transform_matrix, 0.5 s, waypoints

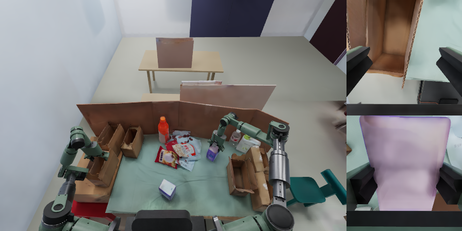R 575 -361 123, 0 0 -100, 66 75 0, 59. L 414 457 270, 1 0 -100, 4 -100 1, 75. Camera -77 -31 1254, 67 0 -75, -1 -100 -1
right matrix: -0.754 0.657 -0.002 0.575 0.657 0.754 -0.001 -0.361 0.001 -0.002 -1.000 0.123; gripper: 0.059
left matrix: 0.999 0.036 0.014 0.414 0.036 -0.999 -0.005 0.457 0.014 0.005 -1.000 0.270; gripper: 0.075

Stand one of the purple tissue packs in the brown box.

right matrix: -0.617 0.787 0.000 0.499 0.786 0.617 -0.021 -0.379 -0.017 -0.013 -1.000 0.295; gripper: 0.018
left matrix: 0.999 0.036 0.015 0.412 0.036 -0.999 -0.004 0.455 0.015 0.004 -1.000 0.269
